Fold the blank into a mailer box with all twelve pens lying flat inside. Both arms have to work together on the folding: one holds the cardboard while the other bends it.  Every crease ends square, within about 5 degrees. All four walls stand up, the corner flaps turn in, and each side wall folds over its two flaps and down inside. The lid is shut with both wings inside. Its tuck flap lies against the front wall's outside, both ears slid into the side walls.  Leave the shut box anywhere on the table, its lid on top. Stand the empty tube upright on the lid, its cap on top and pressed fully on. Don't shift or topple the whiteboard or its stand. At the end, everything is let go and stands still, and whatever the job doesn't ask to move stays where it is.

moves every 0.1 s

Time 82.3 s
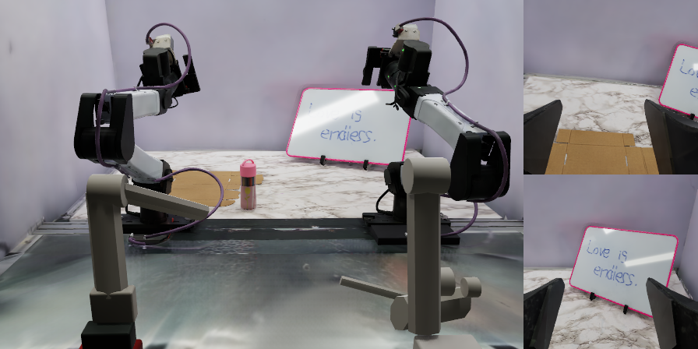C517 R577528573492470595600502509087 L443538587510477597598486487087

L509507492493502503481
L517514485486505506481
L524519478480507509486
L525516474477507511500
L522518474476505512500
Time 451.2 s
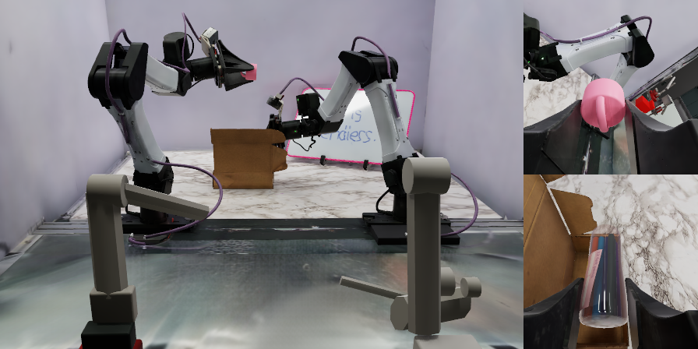C517 R493589603402519502501497600041 L489529571596481519501434425043

R496539495497500486490
R498538496497500487490
R499537496497499488490
R501536494496499484490
R504535492494499481490
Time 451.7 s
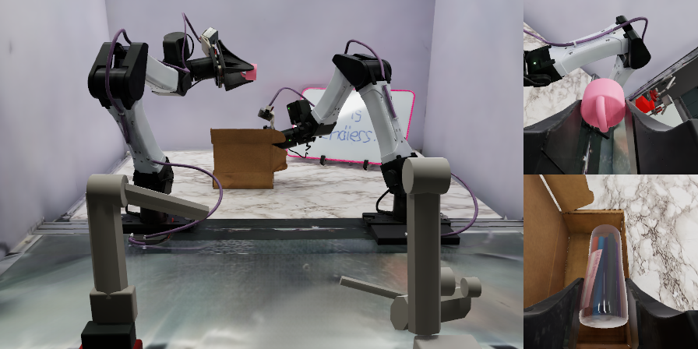C517 R491600603405532502501498600041 L489529571596481519501434425043

R505527489493499477490
R507520487493499475490
R507515486493499474490
R509511486493499474490
R509507486494499474490
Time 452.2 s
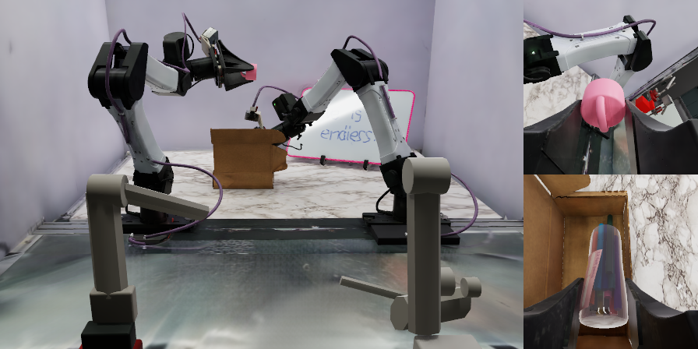C517 R489601603416554501501500600041 L489529571596481519501434425043

R510505487494499475490
R510506486494499474490
R511510485493499474490
R513512484492499473490
R516512483492499473490
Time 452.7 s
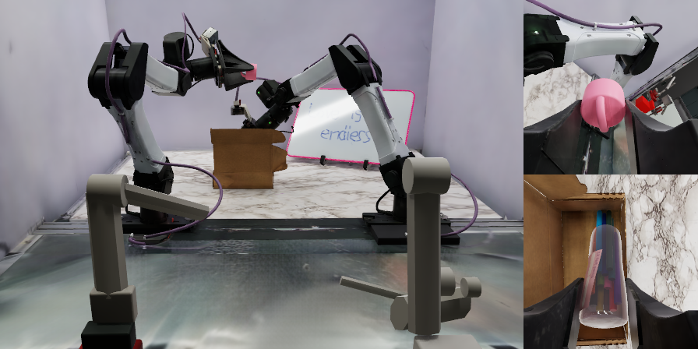C517 R486597604430571502501498600041 L489529571596481519501434425043

R522508483492499474490
R528504483493499475490
R524497484493499481490
R518492485492500486490
R505485488494498496490
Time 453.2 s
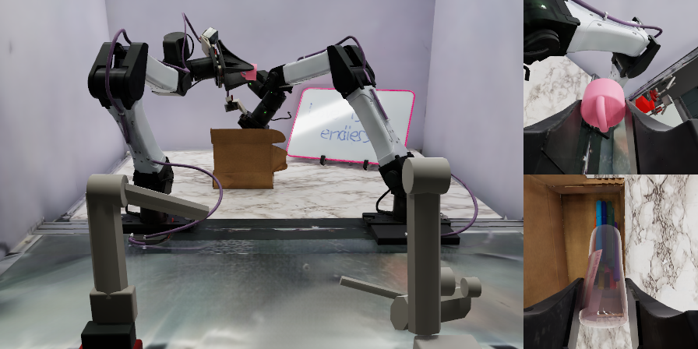C517 R487591604443582502501499600041 L489529571596481519501434425043

R494479491496496503490
R499484493498495511490
R505487495500494518490
R517492494499494521490
R525487495500495523490
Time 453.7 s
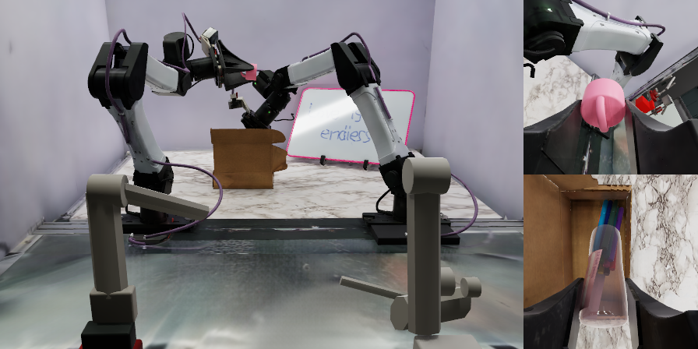C517 R489591602435576499498500600041 L489529571596481519501434425043

R527480500502496525490
R525480498503495525490
R525485493502494523490
R525490490501494521490
R527492491500495518490
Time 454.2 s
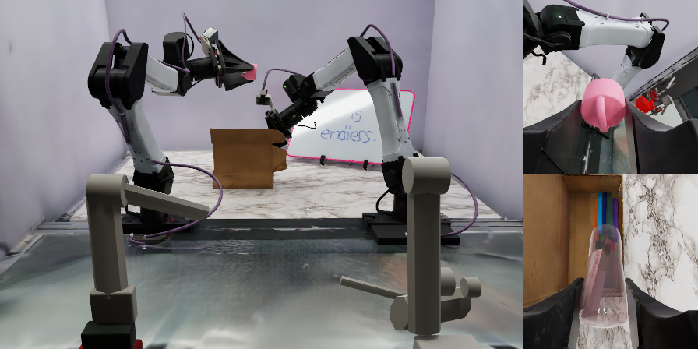C517 R502590603420560501499497600041 L489529571596481519501434425043

R528491492500496517490
R526487486497495513490
R523486480495494510490
R518486475493493507490
R515491472491493504490
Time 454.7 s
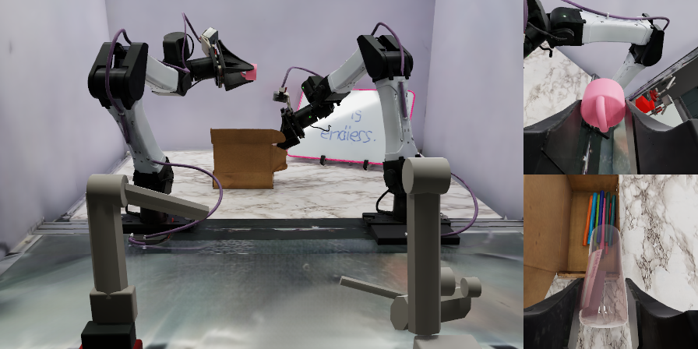C517 R510587604414551501498496600041 L489529571596481519501434425043

R516496475491495502490
R516498480492498501490
R515496485493499502490
R515494487494500502490
R514494488495500502490
